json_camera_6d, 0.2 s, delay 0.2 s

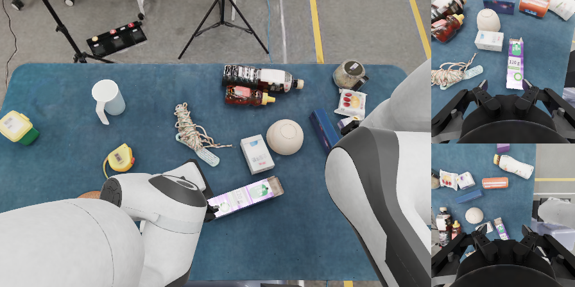R 253 58 565, 0 40 92, -5 92 -40, 85. L -20 131 756, 47 12 87, 44 82 -36, 85. Camera 844, 1 -36 -93
{"right": {"position": [0.253, 0.058, 0.565], "rotation": [0.999, 0.049, -0.016, -0.052, 0.915, -0.400], "gripper": 0.085}, "left": {"position": [-0.020, 0.131, 0.756], "rotation": [0.762, -0.554, -0.335, 0.442, 0.823, -0.357], "gripper": 0.085}}

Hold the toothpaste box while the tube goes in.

{"right": {"position": [0.253, 0.059, 0.565], "rotation": [0.999, 0.049, -0.016, -0.052, 0.915, -0.400], "gripper": 0.085}, "left": {"position": [0.017, 0.140, 0.759], "rotation": [0.769, -0.509, -0.386, 0.392, 0.853, -0.344], "gripper": 0.085}}
